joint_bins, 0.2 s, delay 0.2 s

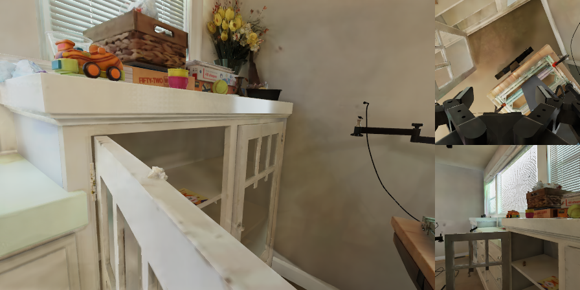R joints -204 -117 117 -90 -91 17, 324 -1 696, -1 -2 -100, -66 -75 2, 85. Camera 446 502 352, 39 -90 -19, -91 -40 5

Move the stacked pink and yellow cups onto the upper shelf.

137 141 134 97 126 131 255
